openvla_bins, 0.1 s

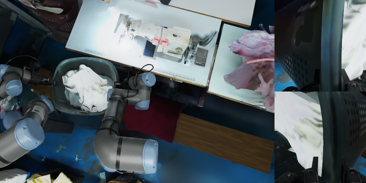R -132 -24 1337, -64 13 76, 77 17 62, 28. L -514 -47 1350, 64 20 75, 77 -8 -64, 27. Camera 2155, 0 -20 -98

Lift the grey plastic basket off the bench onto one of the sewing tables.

129 125 127 128 128 129 0 129 123 127 128 128 129 1
